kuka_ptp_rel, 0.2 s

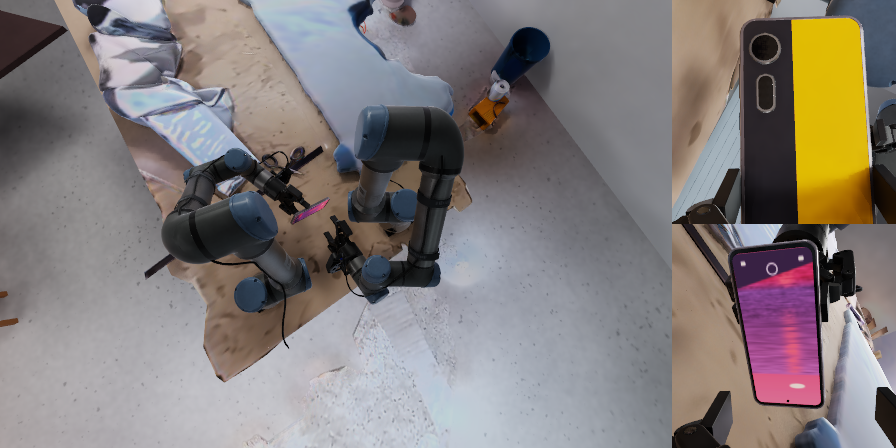R joints 58 -79 -137 -120 57 107, 84 -39 175, 94 6 -32, 31 -49 81, 87. L joints -99 -111 -116 -125 59 58, 170 12 154, -91 -39 -12, 8 -46 89, 78. Camera -56 13 1163, 13 -8 -99, -50 -87 0

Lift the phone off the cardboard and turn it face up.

R: GRIP(87.6)
L: PTP_REL {A1 1.07, A2 -1.39, A3 -0.03, A4 -4.04, A5 -0.80, A6 -0.72}
L: GRIP(38.3)
